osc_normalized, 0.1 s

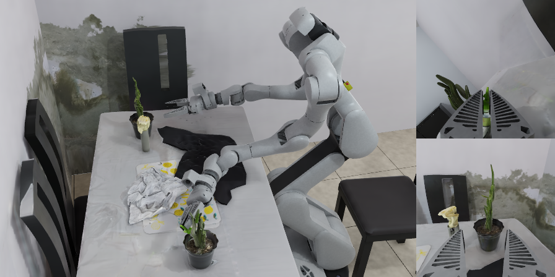R 528 -341 157, 96 -10 -25, -10 -99 0, 94. L 488 415 142, 42 91 -5, 68 -34 -65, 14. Camera 525 1571 1294, -8 -82 -56, -100 10 0

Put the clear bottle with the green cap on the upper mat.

[0.000, 0.000, 0.000, 0.000, 0.000, 0.000, -0.56, 0.000, 0.004, 0.001, -0.001, 0.000, -0.005, 0.92]
